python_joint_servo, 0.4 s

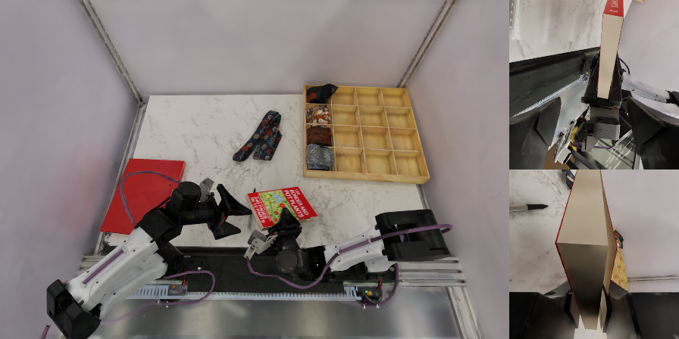R joints 95 84 21 37 71 -44, 146 -47 127, 91 38 -15, 27 -31 91, 19. L joints -38 37 26 -25 27 -82, 110 78 169, 28 -81 -52, 34 -42 84, 84. Camera -165 13 955, 49 3 -87, 1 -100 -3
right.servo_j([1.652, 1.462, 0.374, 0.652, 1.240, -0.774])
right.gripper.move(0.019)
left.servo_j([-0.661, 0.648, 0.452, -0.432, 0.474, -1.425])
left.gripper.move(0.084)

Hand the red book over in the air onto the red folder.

right.servo_j([1.654, 1.467, 0.380, 0.724, 1.189, -0.778])
right.gripper.move(0.000)
left.servo_j([-0.656, 0.650, 0.455, -0.353, 0.466, -1.442])
